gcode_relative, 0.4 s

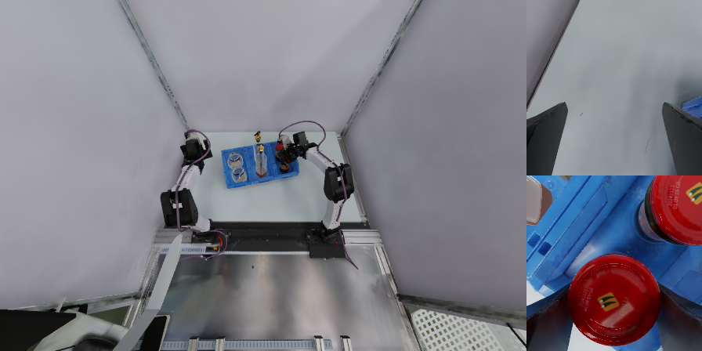R 438 -109 122, 41 53 -74, 79 -61 0, 68. L 427 396 193, 83 32 -46, 35 -94 -1, 87. Camera -196 20 977, 52 1 -86, 1 -100 0

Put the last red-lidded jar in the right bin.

T1 G91 G1 X-3.5 Y-1.9 Z-14.5 A-0.4 B1.3 C0.0 S26.6
T2 G91 G1 X0.0 Y0.0 Z0.0 A0.0 B0.0 C0.0 S87.6
